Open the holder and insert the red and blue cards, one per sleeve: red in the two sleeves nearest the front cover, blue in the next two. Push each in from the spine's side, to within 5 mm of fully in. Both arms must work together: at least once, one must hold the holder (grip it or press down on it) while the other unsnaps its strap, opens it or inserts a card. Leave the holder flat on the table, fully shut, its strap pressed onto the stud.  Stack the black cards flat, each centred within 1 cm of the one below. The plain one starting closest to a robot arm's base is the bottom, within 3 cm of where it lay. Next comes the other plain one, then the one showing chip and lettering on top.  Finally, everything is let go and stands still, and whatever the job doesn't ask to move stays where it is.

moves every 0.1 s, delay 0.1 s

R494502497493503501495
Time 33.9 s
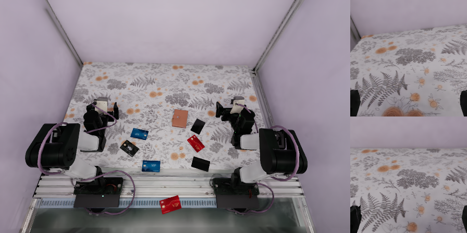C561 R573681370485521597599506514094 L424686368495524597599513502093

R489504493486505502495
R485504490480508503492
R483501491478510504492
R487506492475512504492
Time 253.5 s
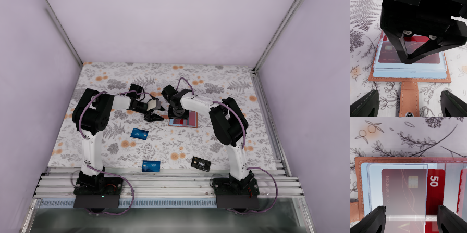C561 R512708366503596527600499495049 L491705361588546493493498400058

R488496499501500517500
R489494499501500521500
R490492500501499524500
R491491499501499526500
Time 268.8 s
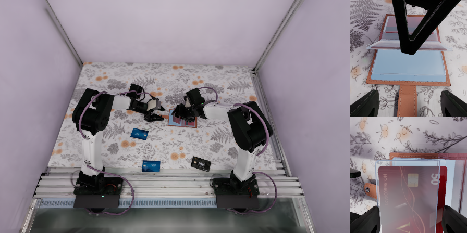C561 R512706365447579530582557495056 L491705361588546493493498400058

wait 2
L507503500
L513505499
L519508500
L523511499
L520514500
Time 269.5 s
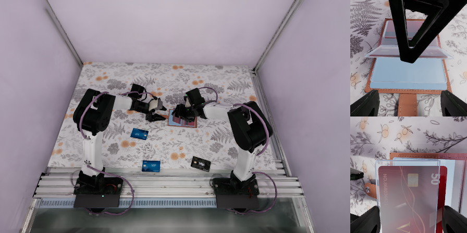C561 R512706365446579530582557495056 L495704361589545493492499400058

L515516501
L512515502
L511514503
L512512502
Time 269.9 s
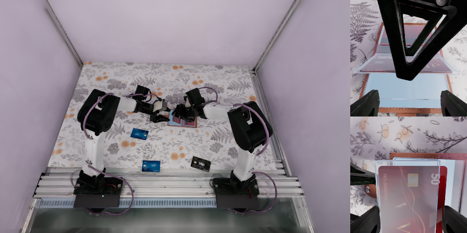C561 R512706365446579530582557495056 L499706360589545492492499400058

L512511501
L512510502
L511509503
L511509504
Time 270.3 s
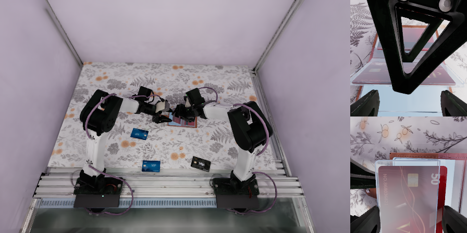C561 R512706365446579530582557495056 L503707360589545492492498400058

L511508504
L510507504
L509505505
L508503505
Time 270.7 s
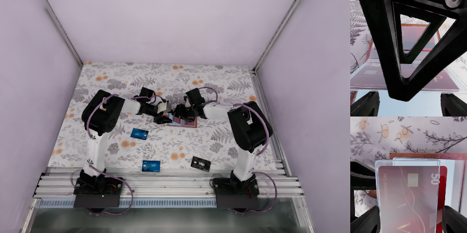C561 R512706365446579530582557495056 L504708359588547492493497400058

L507503505
L507502505
L507502505
L506502505
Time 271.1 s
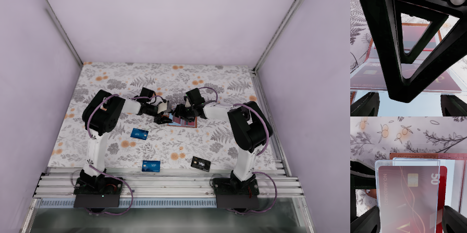C561 R512706365446579530582557495056 L505709359588547493493497400058

L504499505
L502498504
L502498503
L501498502
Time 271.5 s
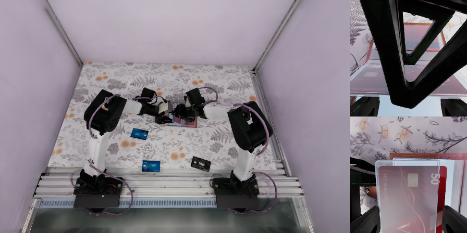C561 R512706365446579530582557495056 L506709360588547493493497400058

L501498501
L501498501
L501498500
L501498500
L501498500
hold
L501498500
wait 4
R500500500500500499517
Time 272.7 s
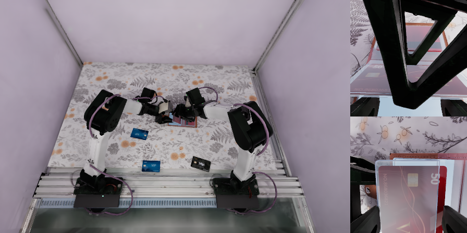C561 R512706366447579530582557495056 L506709360588547494494498400058

R500500500500500499517
R500500500500500500513
L495503498
R502502499 L493505497497500501500
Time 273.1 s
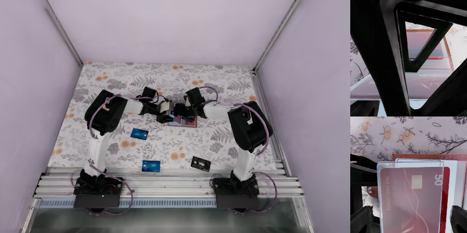C561 R511705366446579530581558495072 L508708361589546494493501400058

R502502500 L494505497497500501500
R506495497 L495505496497501501500
R511488495 L495504496497501501500
R515481492 L496504497
R518475491 L496503498
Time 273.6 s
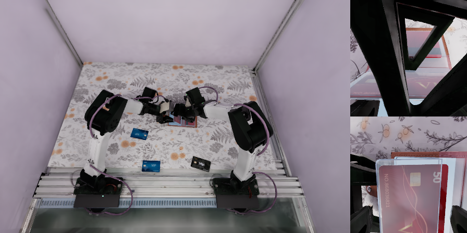C561 R512705365446579529582557494072 L507708360588546493493498400058

R523478486503497493521 L497501500
R527486480505493486521 L499501500
R530494474507490479513 L505497500501500501500
R533498472508489475500 L511494499501500502500
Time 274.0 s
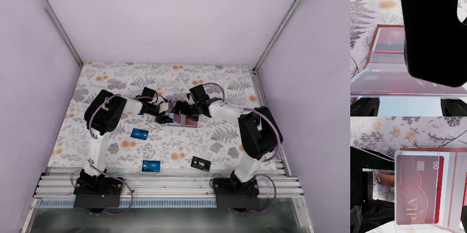C561 R516696363449580532584554499092 L506709360588546492493497400058

R533499472509488474500 L515491500501500503500
R531498472509487473500 L519487501501499504500
R532498472509487473500 L523484502502499505500
R533498473509487472500 L525483501502498507500
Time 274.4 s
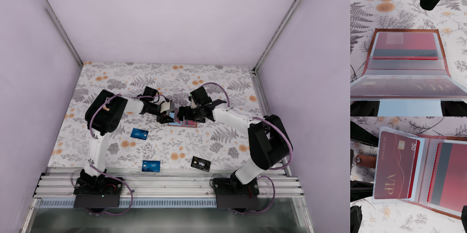C561 R523693356464586535593535512092 L509708360588547490491497400058

R534498473509487472500 L527483502502497510500
R535498474510487472500 L528483503502497513500
R522500476508483478500 L529486503502496515500
R510502479505479485500 L529490503502496516500
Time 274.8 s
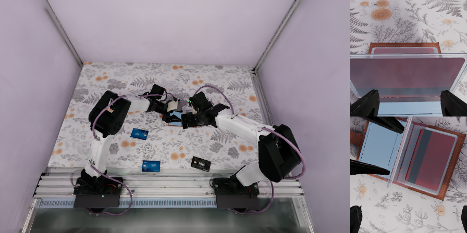C561 R528690349478589539596512526092 L517704359584553489489497401058

R498502482503475490500 L523498502501495516500
R493504482501472493500 L518505501500495515500
R490504480500472494500 L494509501499495508500
R487504479499472496500 L476508501498496501500
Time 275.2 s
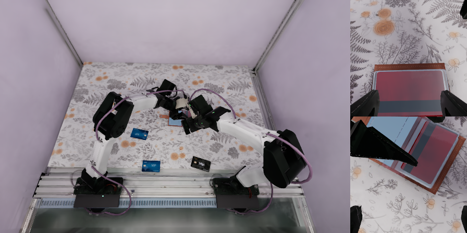C561 R528689345479589540589501545092 L524700360578561491489499401058

R489504480499476497500 L466506501498496497500
R489504481499477498500 L459494505500497492500
R489503481499477499500 L461475511505498486500
R489503481498478499500 L470465510508500484500
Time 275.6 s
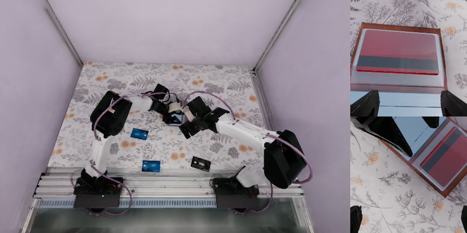C561 R524689342474590535577498563092 L513708358577562489494489401058

R487504480498476499500 L473472507509501486500
R485503478498473499500 L476482504508502488500
R483503477499470499500 L475491501507503490500
R481503477499469499500 L472495501506503491500
